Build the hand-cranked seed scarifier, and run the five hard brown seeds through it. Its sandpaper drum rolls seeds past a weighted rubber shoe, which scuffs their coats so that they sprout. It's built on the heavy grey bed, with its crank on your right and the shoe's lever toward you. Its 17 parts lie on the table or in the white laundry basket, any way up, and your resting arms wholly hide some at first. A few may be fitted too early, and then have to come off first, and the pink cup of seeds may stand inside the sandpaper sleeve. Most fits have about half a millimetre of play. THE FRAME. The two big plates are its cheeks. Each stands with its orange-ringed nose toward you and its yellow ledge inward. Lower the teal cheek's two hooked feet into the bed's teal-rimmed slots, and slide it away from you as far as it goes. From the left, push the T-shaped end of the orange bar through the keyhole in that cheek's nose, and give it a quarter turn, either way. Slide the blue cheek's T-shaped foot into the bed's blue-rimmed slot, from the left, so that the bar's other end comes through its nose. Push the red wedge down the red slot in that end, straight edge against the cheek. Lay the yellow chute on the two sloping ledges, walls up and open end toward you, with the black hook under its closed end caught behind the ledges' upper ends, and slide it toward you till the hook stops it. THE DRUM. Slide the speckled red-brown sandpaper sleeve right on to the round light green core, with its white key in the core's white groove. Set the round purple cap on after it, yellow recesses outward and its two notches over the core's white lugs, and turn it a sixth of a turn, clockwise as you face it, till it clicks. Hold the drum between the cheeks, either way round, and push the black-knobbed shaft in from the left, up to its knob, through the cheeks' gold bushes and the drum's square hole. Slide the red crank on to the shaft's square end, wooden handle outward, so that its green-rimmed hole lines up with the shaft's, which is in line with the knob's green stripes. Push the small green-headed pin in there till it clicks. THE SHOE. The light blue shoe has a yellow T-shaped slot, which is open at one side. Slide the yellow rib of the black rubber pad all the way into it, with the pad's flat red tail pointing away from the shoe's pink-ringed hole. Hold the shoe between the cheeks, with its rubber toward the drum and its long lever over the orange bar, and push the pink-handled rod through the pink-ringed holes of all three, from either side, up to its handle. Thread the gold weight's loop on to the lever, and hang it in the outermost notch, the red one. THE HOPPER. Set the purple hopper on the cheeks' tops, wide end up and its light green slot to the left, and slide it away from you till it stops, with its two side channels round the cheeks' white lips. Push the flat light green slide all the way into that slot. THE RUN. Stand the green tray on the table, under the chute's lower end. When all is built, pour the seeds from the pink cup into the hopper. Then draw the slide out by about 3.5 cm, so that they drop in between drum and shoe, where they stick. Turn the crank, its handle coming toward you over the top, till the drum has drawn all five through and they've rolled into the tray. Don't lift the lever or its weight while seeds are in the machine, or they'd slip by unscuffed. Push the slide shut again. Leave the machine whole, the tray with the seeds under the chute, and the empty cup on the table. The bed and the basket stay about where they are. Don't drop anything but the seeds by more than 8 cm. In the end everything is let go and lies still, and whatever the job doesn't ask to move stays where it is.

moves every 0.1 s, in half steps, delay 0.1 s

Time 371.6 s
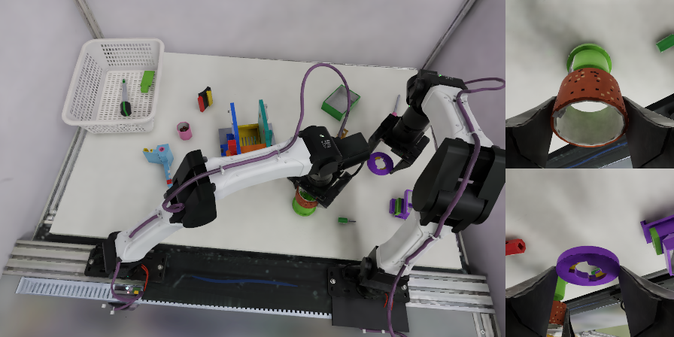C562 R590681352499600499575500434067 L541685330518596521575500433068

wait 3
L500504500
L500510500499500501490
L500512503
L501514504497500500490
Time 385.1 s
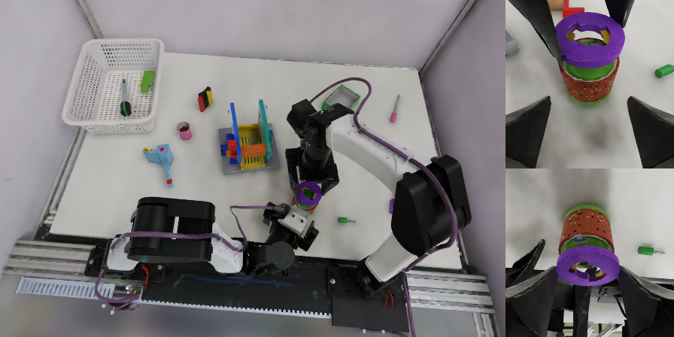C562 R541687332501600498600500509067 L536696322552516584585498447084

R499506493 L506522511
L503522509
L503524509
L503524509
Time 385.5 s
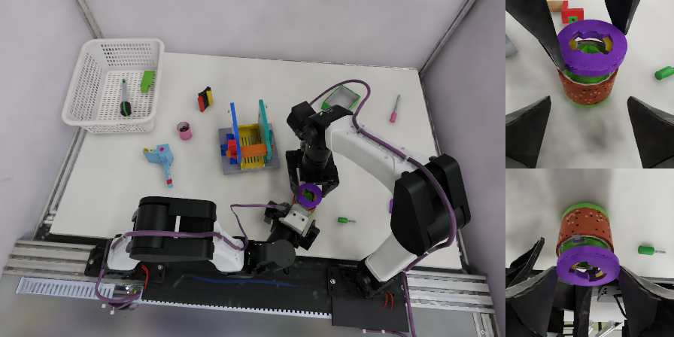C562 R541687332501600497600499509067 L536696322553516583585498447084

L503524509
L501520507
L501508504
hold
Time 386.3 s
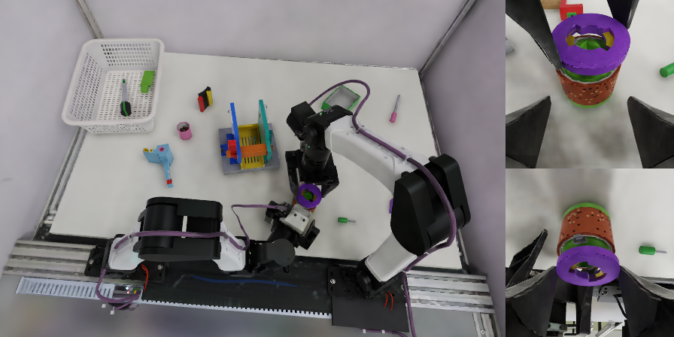C562 R541687332501600497600500509067 L537698323553516583584500446084

hold
L503506509
L508508517
L511510523
L513510521
L511508517
L510504507
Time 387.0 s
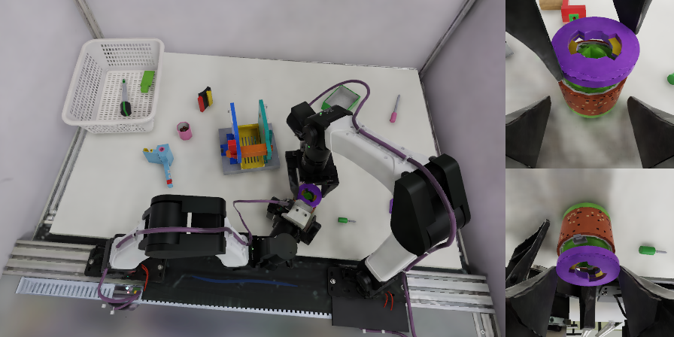C562 R541687332501600497600500509067 L538700327552516584585500447084

L507504507
L508504509
L510506513
L508506511
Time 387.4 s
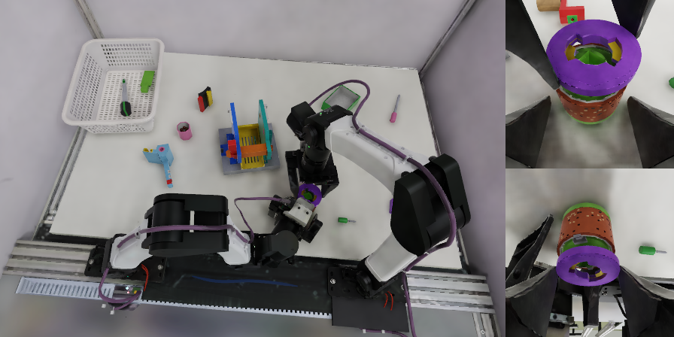C562 R541687332501600497600500509067 L540701329553516583585500447084

L506504506
hold
hold
hold
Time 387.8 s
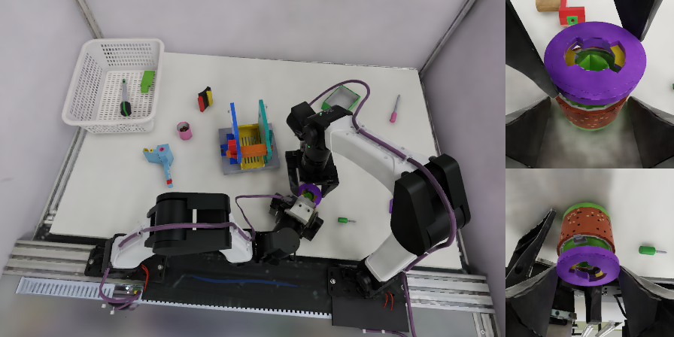C562 R541687332501600497600500509067 L540701330553516583584500446084

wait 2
L500500500501500499460
L500500500501500499460
L499500499501500499460
L499500499500500500460
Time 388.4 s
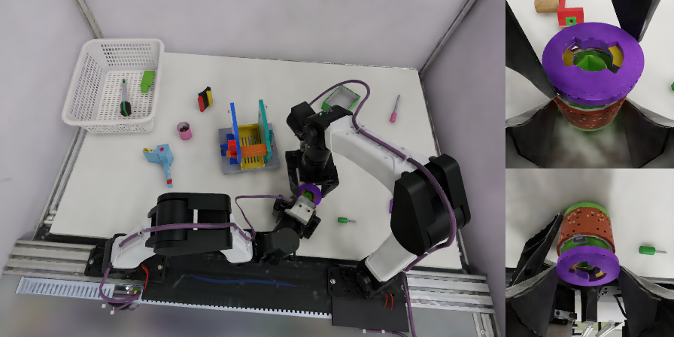C562 R541687332501600497600500509067 L541701330553516583584500446068

L499500499500500500460
L499502499500500500460
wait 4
R499502501
R497504500499498501490
R497504500
R497504500
R497504500
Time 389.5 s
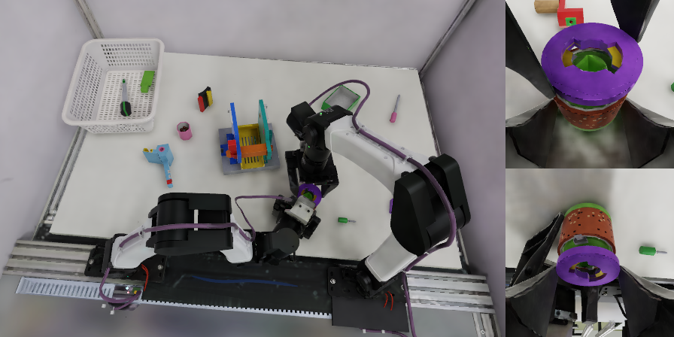C562 R540688332500600497600500509067 L541701330553515583584500446068

hold
hold
hold
hold
hold
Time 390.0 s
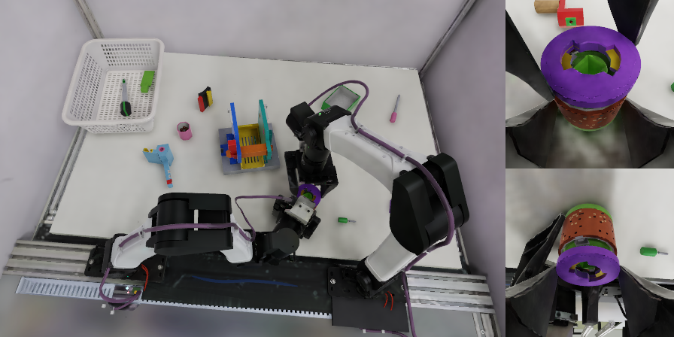C562 R540688332500600496600500509067 L541701330553515583584500446068

hold
R501502501
R501504501
R501506501
R501508501
R501510501
R501510501
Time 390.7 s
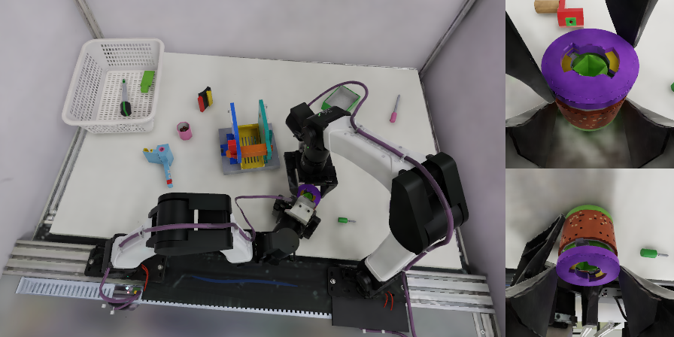C562 R540689332500600496599500510067 L541701330553515583584500446068

R501508501
R501504501
hold
hold
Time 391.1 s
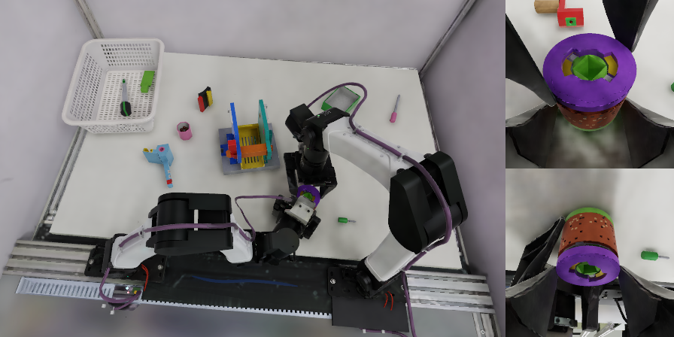C562 R540690332500600496599500510067 L541701330553515583584500446068

hold
R503504500
R503506500
R503510500501498499490
R501510501
R501508501
R501504501
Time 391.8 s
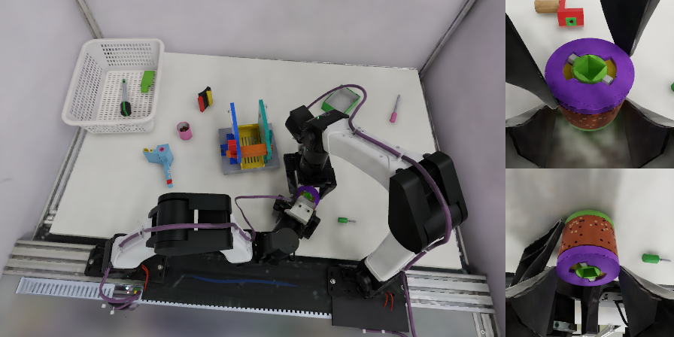C562 R540691332500600496599501510067 L540701330553515583584500446068

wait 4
R503502500499510499490
R504502501499520499490
R504502501500536500490
R503502500500548500490
R504502499499560501490
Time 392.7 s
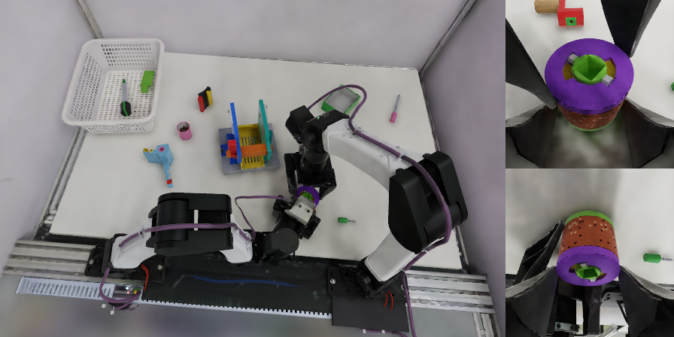C562 R540691332500600496600500503067 L540701330553515583584500446068

R504502499499566501490
R504502499499568501490
R504502499499568501490
R503502497499568501490
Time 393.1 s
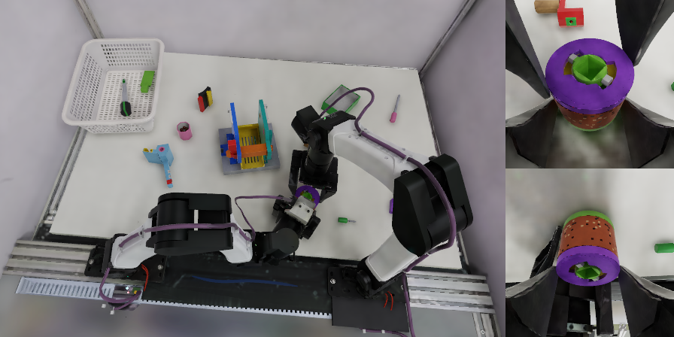C562 R540691331498600497597501477067 L540701330553515583584500446068

R503502497497568500490
R503502497497568500490
R503502497497570500490
R503502497497570500490
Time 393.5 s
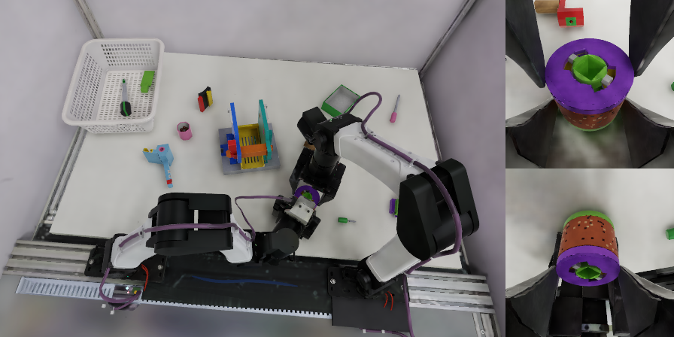C562 R541691331497600497588501452067 L540701330553515583584500446068

R503502497497570500490
R503502497497566500490
R503502497499564501490
R503502497499558501490
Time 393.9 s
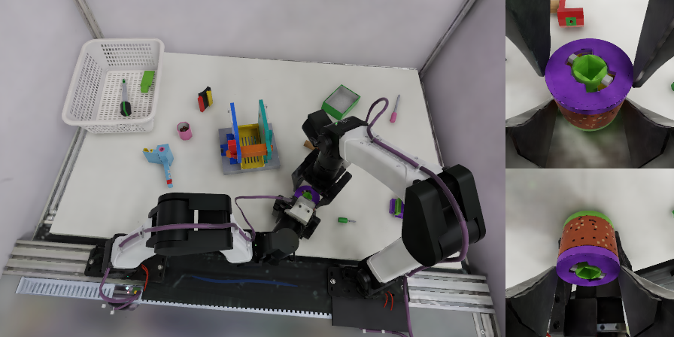C562 R541691330497600498572501430067 L540701330553515583584500446068

R503502497499554501490
R501502499497544500490
R501502499497538500490
R501502499497528500490
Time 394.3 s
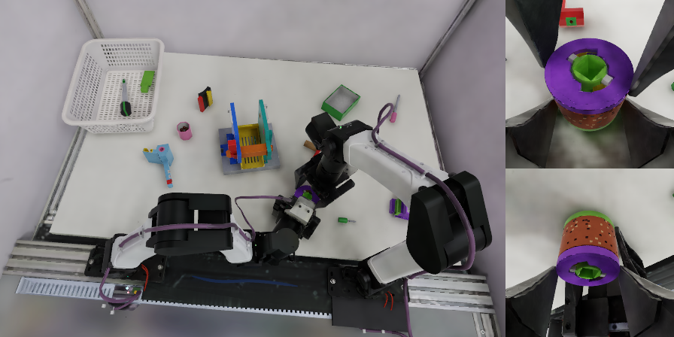C562 R540691330497600499558501418067 L540701330553515583584500446068

R503502497497520500490
R501502499497516500490
R501502499497514500490
R501502499497514500490
R501502499499514501490
R501502499499514501514
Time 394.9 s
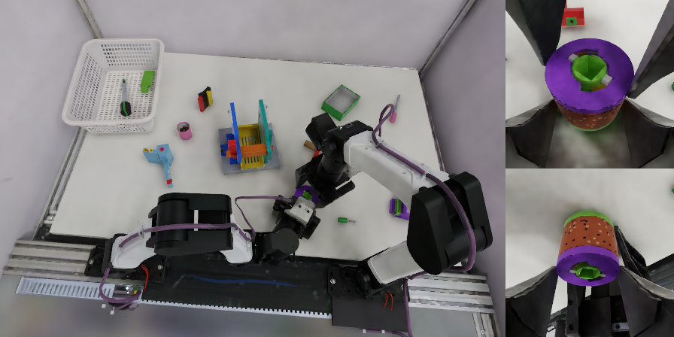C562 R540691330497600499556501417067 L540701330553515583584500446068

R501502499497514500514
R503502500497514500513
R501496504500510500500
R501494504
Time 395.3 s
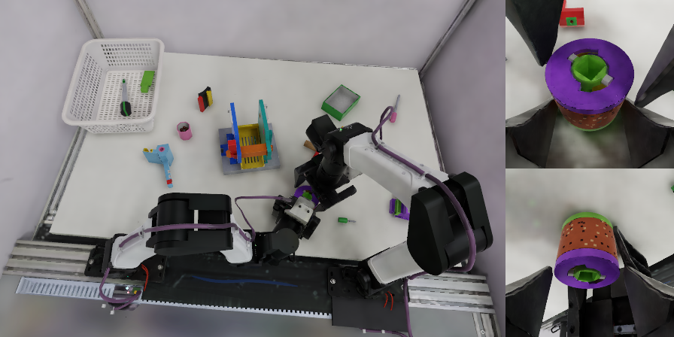C562 R540692330497600499551501414080 L540701330553515583584500446068

R501494504
R501494504
R500482503501492501500
R499468501501484501500
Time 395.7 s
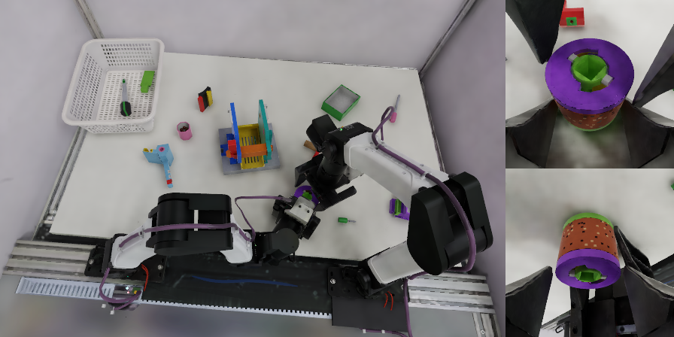C562 R540692330497600498549500413080 L540701330553515583584500446068

R499452501501484501500
R500440503503484500500
R501442499500488500500
R504446493500490500500
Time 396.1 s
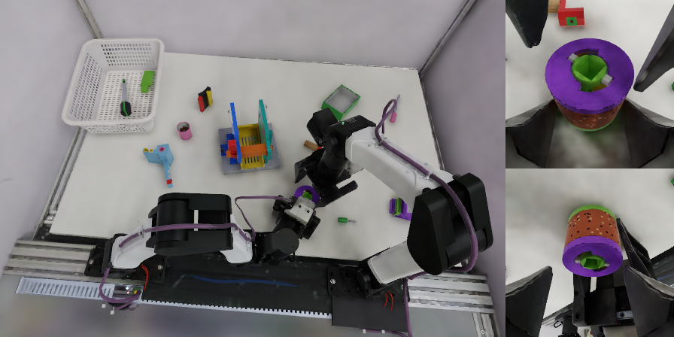C562 R540686331496600499553501415080 L540701330553515583584500446068

R506462492500492500500 L500500500500500500518
R504474490500492500500 L500500500500500500518
R504480493503492500500 L500500500500500500517
R500482497503492500500 L503496500
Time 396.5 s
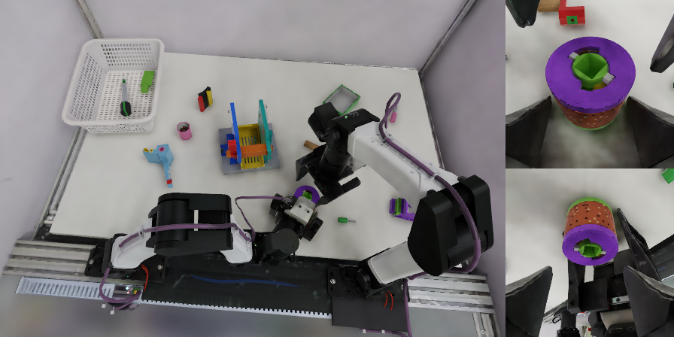C562 R540684330497600497553499415080 L540701330553516583584501446084

R500482500504492501500 L503496500
R499482501504492501500 L503496500
R499486501504494501500 L503496500
R500490500 L496492487
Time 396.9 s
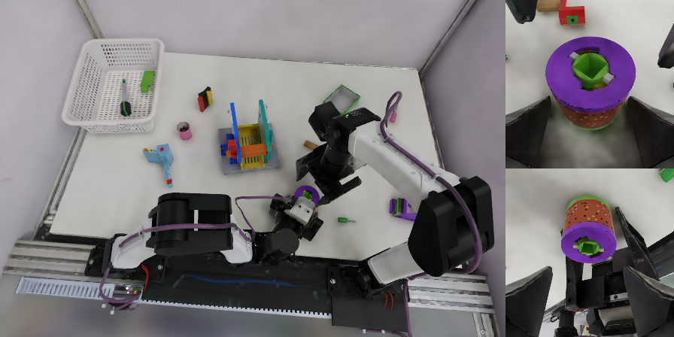C562 R540682330496600498555500416080 L540701330553516583584501446084

L489488477
L483484469
L480480469
L482478473
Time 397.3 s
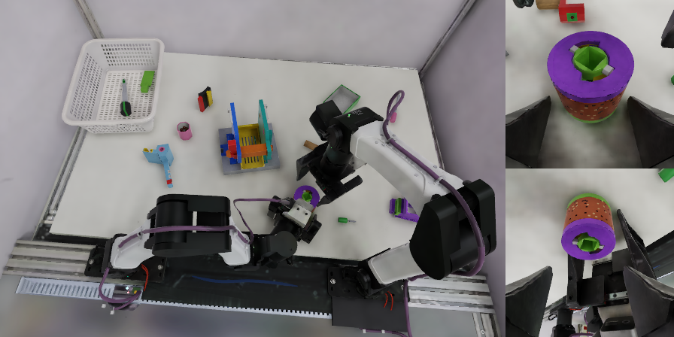C562 R541681330496600498556501417080 L538701326554516583584501445084

L485476481
L487476493
L489474494501494496500
L489470491500494494500
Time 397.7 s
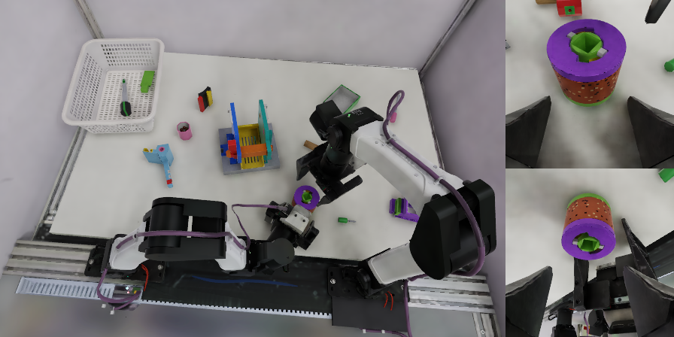C562 R541681330496600498556501417080 L537701324554517582583502445084

L486468489500494494500
L487468487500496494500
L492468494501494493500
L496468501501494493500
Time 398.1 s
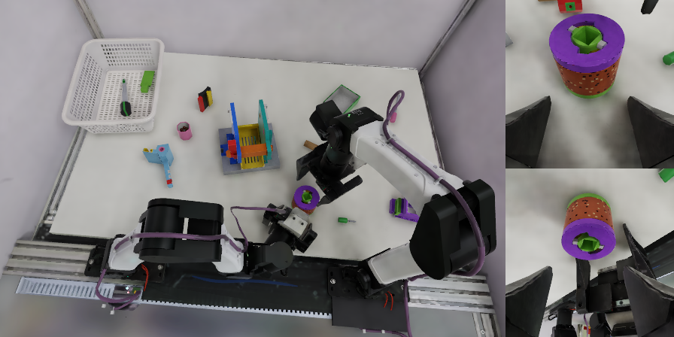C562 R541681330496600498556501417080 L535701321554518582583503444084

L499470504500494492500
L500470503502494490500
L500468503502494490500
L501468501502494490500
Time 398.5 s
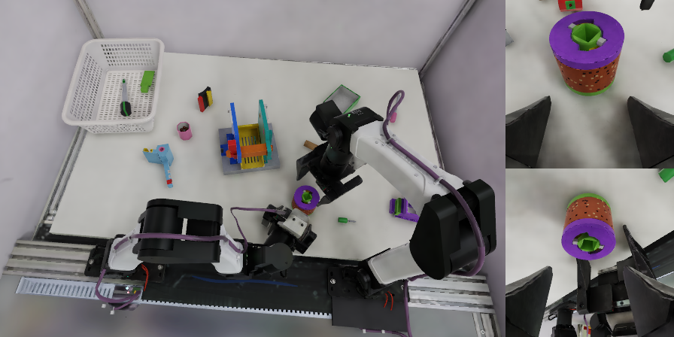C562 R541681330496600498556501417080 L535701321554518582583503445084

L501470504502496490500
L500478503501496493500
L501490501
hold
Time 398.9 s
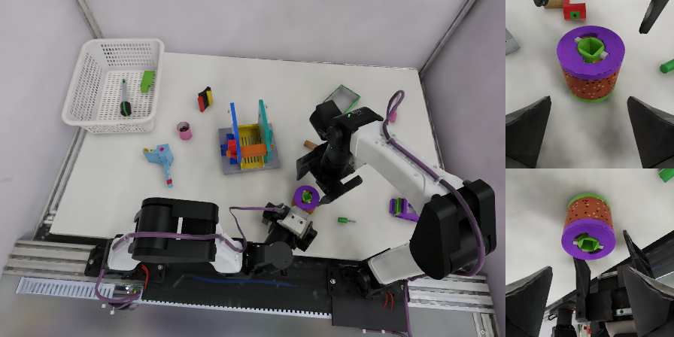C562 R541681330496600498556501417080 L535697322552516584585501447084

hold
hold
hold
hold
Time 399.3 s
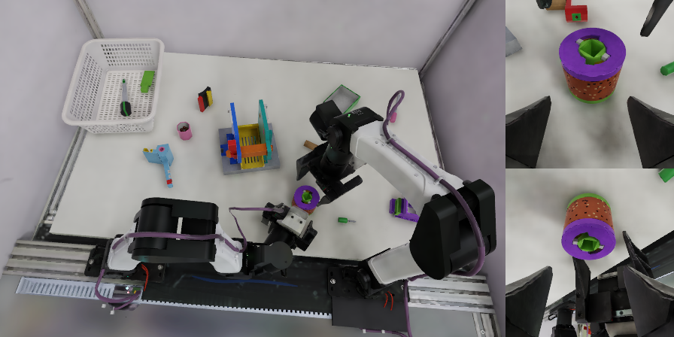C562 R541681330496600498556501417080 L535697322552515584585500447084

hold
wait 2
R516492504506494497500
R531482509511486494500
R556466512520476492500
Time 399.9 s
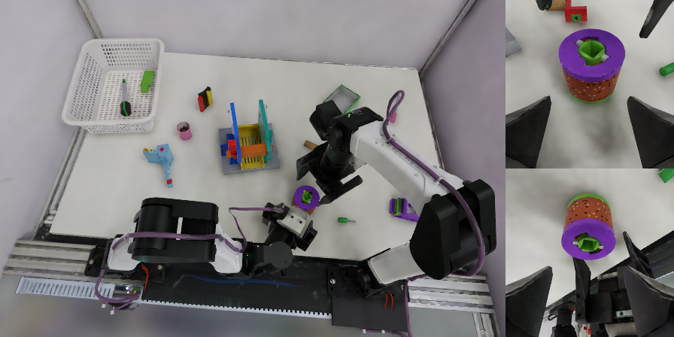C562 R541681330497600499557501418080 L535697322552515584585500447084

R578452516527470488500
R566458510523474489500
R571460506523470483500
R575464502521466482500
